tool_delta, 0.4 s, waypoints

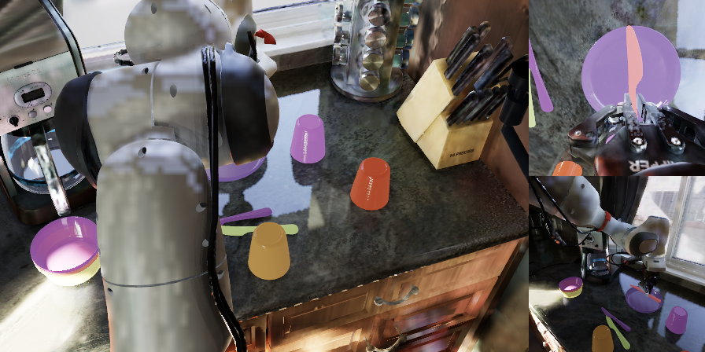R -66 794 893, -1 100 1, -15 -1 99, 16. Camera 860, 0 72 69, 100 0 0

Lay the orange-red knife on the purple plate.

R501497499502499502484
